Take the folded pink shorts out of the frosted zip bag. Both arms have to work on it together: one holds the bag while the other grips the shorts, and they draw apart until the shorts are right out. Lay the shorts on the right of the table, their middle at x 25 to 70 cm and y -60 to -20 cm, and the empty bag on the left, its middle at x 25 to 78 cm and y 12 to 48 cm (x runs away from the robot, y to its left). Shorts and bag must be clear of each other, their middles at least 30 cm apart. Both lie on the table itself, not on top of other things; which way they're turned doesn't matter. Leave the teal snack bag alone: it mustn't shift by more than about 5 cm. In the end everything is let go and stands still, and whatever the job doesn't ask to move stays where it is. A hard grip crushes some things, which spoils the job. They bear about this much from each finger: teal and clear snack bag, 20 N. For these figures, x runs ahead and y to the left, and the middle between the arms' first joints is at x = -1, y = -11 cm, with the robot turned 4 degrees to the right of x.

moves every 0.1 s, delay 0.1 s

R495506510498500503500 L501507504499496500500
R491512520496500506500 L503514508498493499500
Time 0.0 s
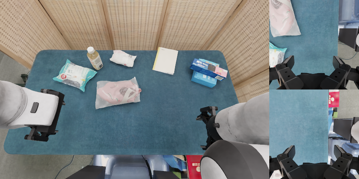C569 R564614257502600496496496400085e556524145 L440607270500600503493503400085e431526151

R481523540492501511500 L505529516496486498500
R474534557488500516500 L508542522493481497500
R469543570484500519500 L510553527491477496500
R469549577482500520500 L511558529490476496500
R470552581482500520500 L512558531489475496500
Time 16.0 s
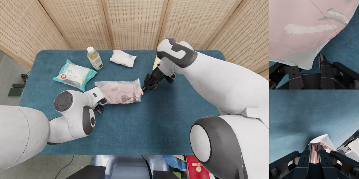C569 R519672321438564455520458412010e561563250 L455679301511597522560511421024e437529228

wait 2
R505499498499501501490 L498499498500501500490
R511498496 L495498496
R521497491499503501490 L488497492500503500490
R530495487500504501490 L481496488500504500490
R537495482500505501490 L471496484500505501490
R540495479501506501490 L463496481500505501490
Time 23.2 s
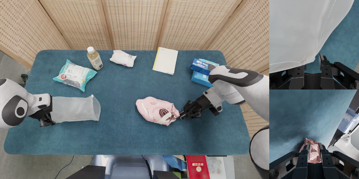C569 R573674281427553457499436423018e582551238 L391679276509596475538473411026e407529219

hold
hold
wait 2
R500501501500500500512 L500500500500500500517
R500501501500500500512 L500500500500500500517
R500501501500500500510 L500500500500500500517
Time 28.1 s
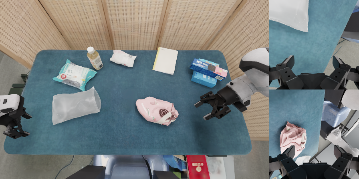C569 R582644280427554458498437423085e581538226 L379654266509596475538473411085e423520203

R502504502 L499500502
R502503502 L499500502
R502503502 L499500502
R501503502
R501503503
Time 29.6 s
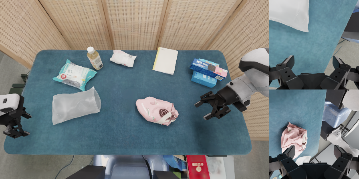C569 R583645281427554458498437422085e582539226 L379654267510596475538473411085e423520203

hold
hold
hold
hold
hold
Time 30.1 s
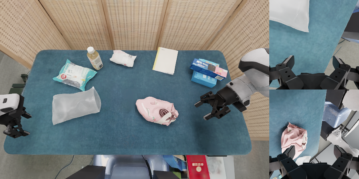C569 R583645281427554458499437422085e582539227 L379654267510596475538473411085e423520203

hold
hold
hold
hold
hold
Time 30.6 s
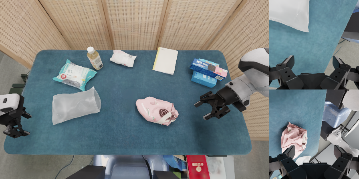C569 R582645281427554458499437422085e582539227 L379654267510596475538473411085e423520203

hold
hold
hold
hold
hold
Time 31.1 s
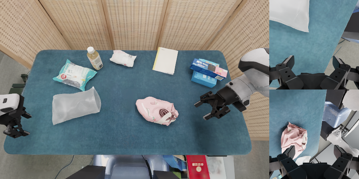C569 R582645281427554458499437422085e582539227 L379654267510596475538473411085e423520203

done
